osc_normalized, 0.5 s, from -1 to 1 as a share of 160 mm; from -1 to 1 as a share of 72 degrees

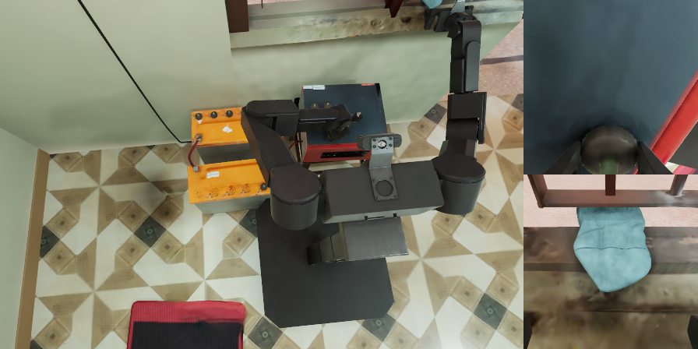R 647 -401 938, 89 0 -47, 0 -100 1, 99. L 339 -37 638, -2 -2 -100, -94 -33 2, 35. Camera -165 293 1837, 29 -2 -96, -8 -100 0

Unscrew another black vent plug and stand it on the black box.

[0.000, 0.000, 0.000, 0.000, 0.000, 0.000, -0.99, 0.001, 0.004, -0.018, 0.002, -0.005, 0.000, 0.36]
